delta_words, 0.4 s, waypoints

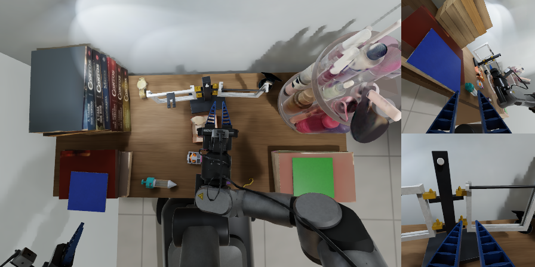R 29 595 131, 4 9 99, 100 0 -4, 21. L -397 586 -252, 39 17 90, 51 -86 -6, 30. Camera 700, -5 100 7, 100 5 0

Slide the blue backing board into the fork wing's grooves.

R right 0 open 1 L left 4 down 35 away 2 tipnear 1 ccw 26 tipright 24 close 1
